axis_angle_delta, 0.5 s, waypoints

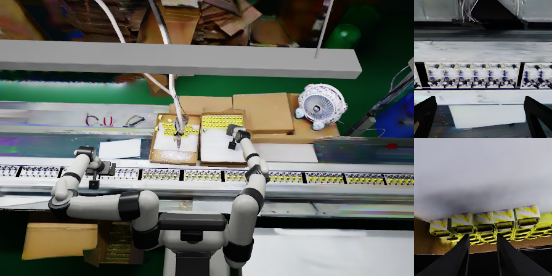R 650 -208 31, 64 -5 -77, 19 98 9, 28. L 308 479 119, 0 1 -100, -1 100 1, 89. Camera -111 -29 1288, 48 -1 -88, 2 -100 2

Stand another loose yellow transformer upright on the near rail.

right position: -1.9 -0.7 0.3; rotation: -0.05 1.00 -0.01 3.1; gripper: 2.8
left position: 0.0 0.0 0.0; rotation: -0.68 0.71 -0.19 0.1
